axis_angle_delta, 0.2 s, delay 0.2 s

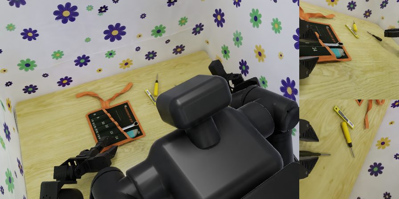R 397 -318 63, 69 33 -64, 44 -90 1, 30. L 335 119 60, 41 -75 -52, -70 10 -71, 28. Camera -203 281 1108, 50 -31 -81, -53 -85 0

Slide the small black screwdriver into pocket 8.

right position: -0.7 -1.8 -0.7; rotation: 0.10 0.23 -0.97 2.1; gripper: 3.1
left position: 0.0 0.0 0.0; gripper: 3.0
